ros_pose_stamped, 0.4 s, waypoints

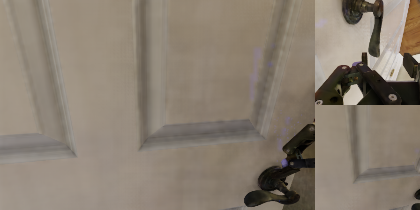R 373 261 172, 53 -6 -85, -67 58 -46, 58. Camera 406 538 382, 63 -71 -32, -74 -67 0
pose: {position: {x: 0.3732, y: 0.2614, z: 0.1718}, orientation: {x: -0.432, y: 0.859, z: -0.150, w: 0.230}}
gripper: {position: 0.0582}

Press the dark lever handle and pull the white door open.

pose: {position: {x: 0.3687, y: 0.2538, z: 0.1722}, orientation: {x: -0.435, y: 0.858, z: -0.150, w: 0.227}}
gripper: {position: 0.0580}
